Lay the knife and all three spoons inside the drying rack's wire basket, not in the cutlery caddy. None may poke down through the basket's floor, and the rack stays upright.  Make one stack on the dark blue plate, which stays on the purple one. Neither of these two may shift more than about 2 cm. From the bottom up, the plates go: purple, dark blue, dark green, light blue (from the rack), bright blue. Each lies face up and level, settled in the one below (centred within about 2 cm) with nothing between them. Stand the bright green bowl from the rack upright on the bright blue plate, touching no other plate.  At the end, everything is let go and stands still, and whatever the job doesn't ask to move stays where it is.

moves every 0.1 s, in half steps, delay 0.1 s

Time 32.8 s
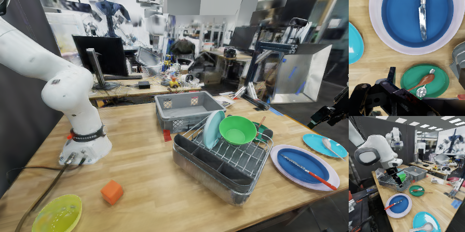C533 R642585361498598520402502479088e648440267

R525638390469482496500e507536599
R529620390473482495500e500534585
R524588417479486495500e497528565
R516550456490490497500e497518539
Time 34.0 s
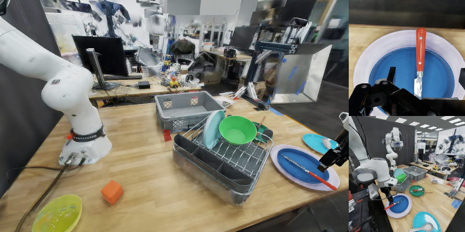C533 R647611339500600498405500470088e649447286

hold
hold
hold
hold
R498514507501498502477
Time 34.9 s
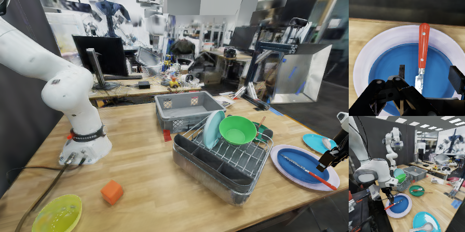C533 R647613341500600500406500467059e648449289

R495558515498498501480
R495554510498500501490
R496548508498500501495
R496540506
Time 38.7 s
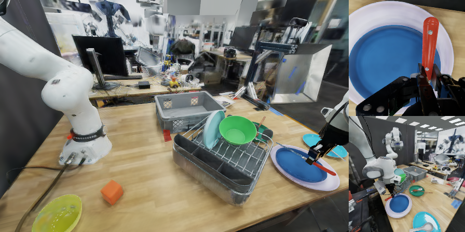C533 R635608346493600497408492461014e649448287

R439340472496484514490
R438344475496484514490
R429360478497484516490
R420374483495484517490
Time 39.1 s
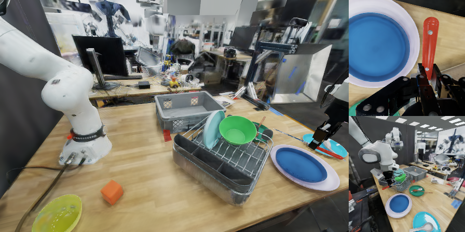C533 R626589345487599494412486455014e646440267

R414402484495486517490
R410428485495486515490
R413446486495488515490
R409466487495488515490
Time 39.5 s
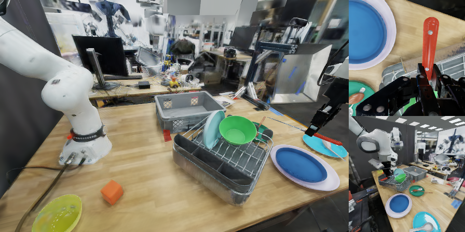C533 R611572344480598491417478448014e644439255

R408478490495490515490
R406486493495490515490
R402494494492490513490
R401498495492490513490
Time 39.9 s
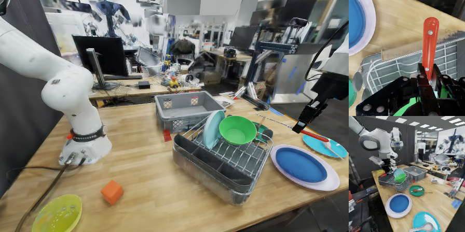C533 R600569343476597489421474445014e643439255

R401500496492490513490
R399502497492490513490
R398502500493492515490
R399502502493492515490
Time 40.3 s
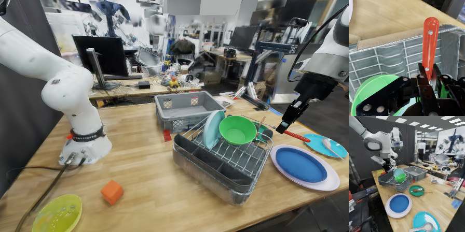C533 R586569342472595486426469441014e641439260

R398504504493492515490
R396504507495492515490
R396504507495492515490
R398504506496494512490
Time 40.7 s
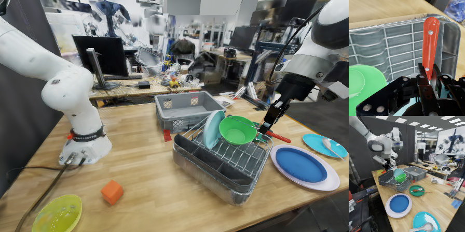C533 R569570342467592481432463437014e639441268

R407502507496494512490
R417500506496496512490
R430500505495498510490
R443498507496500508490
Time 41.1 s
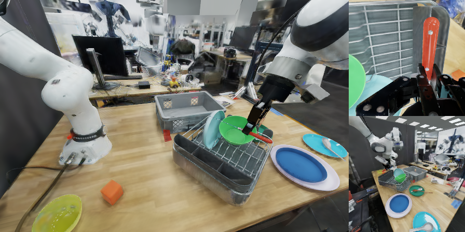C533 R558571342464591478436459435014e637444275

R453496506496500508490
R460496506498502505490
R465494504
R467494503498502505490
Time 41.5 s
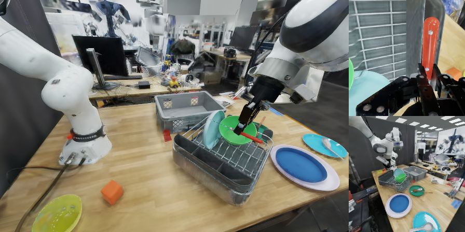C533 R551572342462589476439456434014e635445279

R471494502
R472494504
R472494504
R477494502
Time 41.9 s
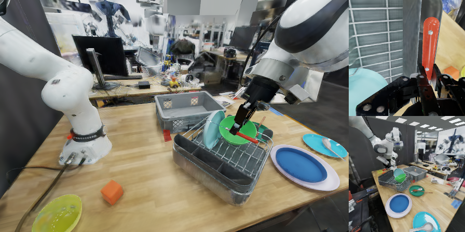C533 R548572342461589475440455433014e635446281

R484494502
R490494501
R492492503
R492492503
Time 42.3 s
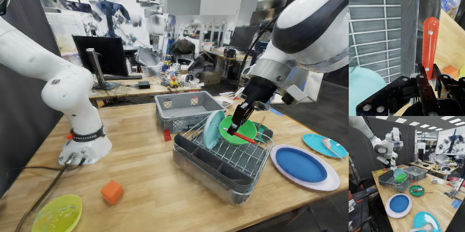C533 R546572342461588475440455434014e634447282

R494492502
R496494501
hold
hold
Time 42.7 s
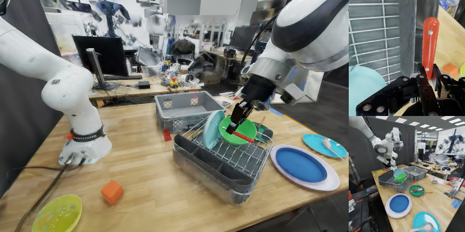C533 R545571342460588475440455435014e634447282

hold
hold
R500520500501498502490
R499542498
R499570498501498504490
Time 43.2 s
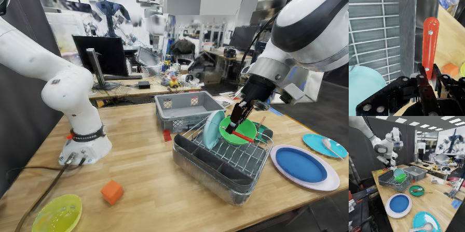C533 R545571343460588475439455435014e634447282

R501594496
R502596495
R502602495
R501602496
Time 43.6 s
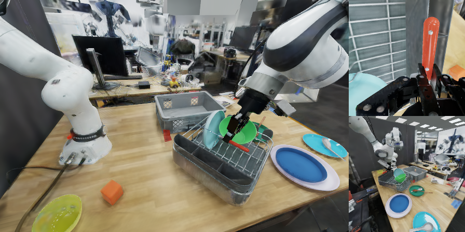C533 R545583343459588476439454436014e633451289

R499594496
R497594497501494504490
R493588498501494504490
R492582501501494504490
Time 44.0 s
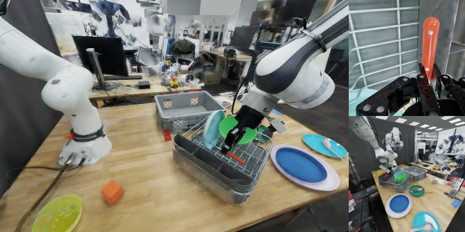C533 R546597342459588476439454436014e631457298

R490566501501494502490
R490556501503494501490
R492548503503494501490
R497542503504494501490
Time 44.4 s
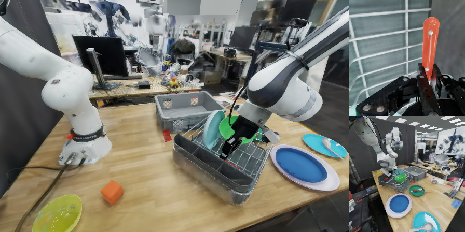C533 R545606342458587475439453437014e630463304

R499534503504494501490
R501530504504494501490
R501528502504494501490
R501528502504494501490
